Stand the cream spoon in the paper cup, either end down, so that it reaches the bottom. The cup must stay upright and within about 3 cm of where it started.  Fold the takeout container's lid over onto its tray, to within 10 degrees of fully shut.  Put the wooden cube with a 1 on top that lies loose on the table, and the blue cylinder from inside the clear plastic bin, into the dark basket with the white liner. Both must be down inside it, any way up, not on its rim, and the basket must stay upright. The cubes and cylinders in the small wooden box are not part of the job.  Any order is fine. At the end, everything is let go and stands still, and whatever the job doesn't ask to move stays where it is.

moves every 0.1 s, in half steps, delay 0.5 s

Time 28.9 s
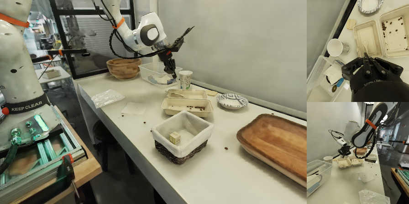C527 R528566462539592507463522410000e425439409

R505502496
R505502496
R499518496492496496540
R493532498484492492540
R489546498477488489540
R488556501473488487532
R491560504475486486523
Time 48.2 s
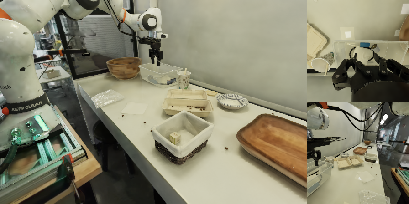C527 R501561525498600499444500583070e423469438

R487508510
R492506506
R494502502
hold
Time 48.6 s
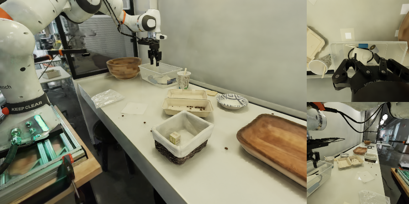C527 R499563527497600497446501584070e423472439

hold
hold
hold
hold
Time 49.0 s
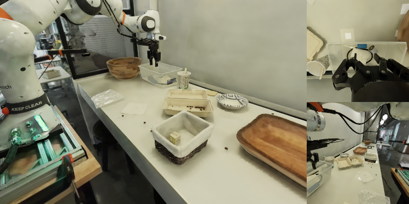C527 R498564528497600497446501584070e423474440

hold
hold
hold
hold
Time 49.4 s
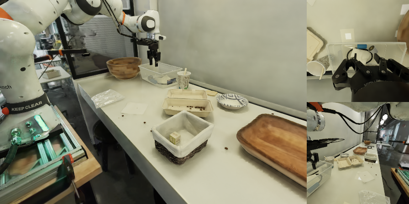C527 R497563528497600497446501584070e423474440

hold
R498500504
R497500502
hold
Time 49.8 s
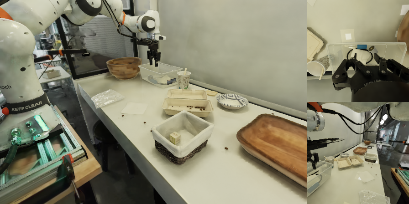C527 R497564528496600496446501584070e423474440

hold
hold
R499530498498500507500
R498560497496500511500
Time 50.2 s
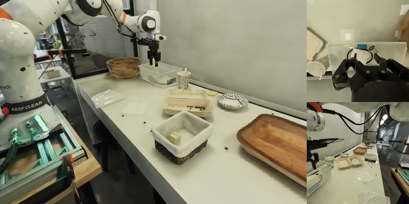C527 R497564528496600497446501584070e424475440

R502582499494500512500
R504598499496500508500
R505600504
R502588506
R502562509
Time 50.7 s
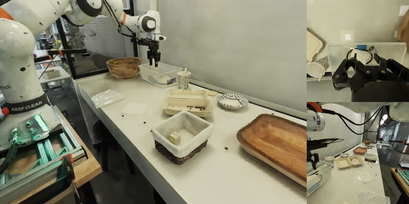C527 R497565528494600496446500584070e424477440

R505546514e507550500
R508536514e508544497
R511532514e508544497
R512524513e508538497
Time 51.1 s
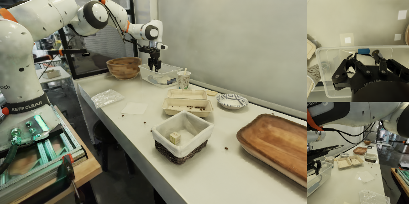C527 R496579526488599493446500584070e428487441

R512522513e508540497
R512522513e506538495
R510522513e506538495
R510524513e506540495
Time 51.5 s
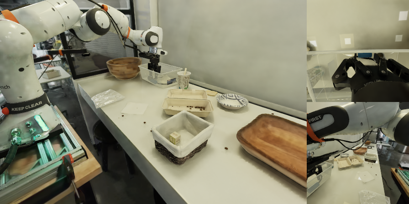C527 R495587525487599492446500584070e428493441

R511524512e506542495
R511522512e508544494
R513516510e508538494
R514510512e506534495
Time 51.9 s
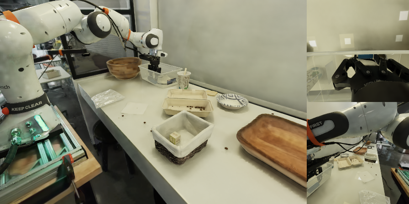C527 R495590525487599492446500584070e429496441

R513504510e506530495
R513502510e506526495
R512502509e505524496
R512502509e505524496
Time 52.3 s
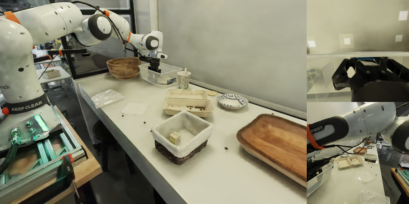C527 R495593526487599492446500584070e429498441

R510502507e505524496
R508502504e505524496
R504502502e505524496
Re505522496
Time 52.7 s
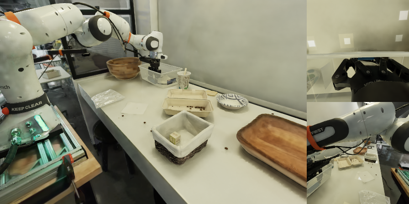C527 R495593526487599493446499584070e429499441

Re505520496
Re505520496
Re505520496
Re506520495
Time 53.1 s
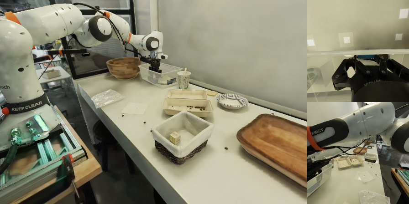C527 R496594527489599494446499584070e429499441

Re506520495
Re506520495
Re506520495
R500500497498502501460e505522496
